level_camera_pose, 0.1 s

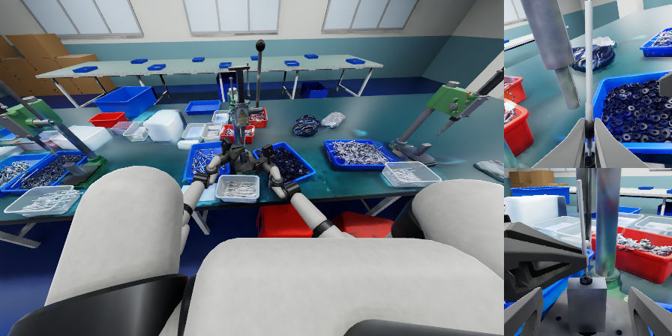R 0 438 513, -61 -6 79, 79 0 62, 60. L -52 439 561, 78 -4 62, 61 23 -76, 6. Base. Camera 574, -1 72 69, 100 1 0
R500609378439494579579500562060 L487610390578496562561523424006 B500500500

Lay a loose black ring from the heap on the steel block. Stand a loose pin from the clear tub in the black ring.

R500609378438494579579500562060 L487610391578496562561523424002
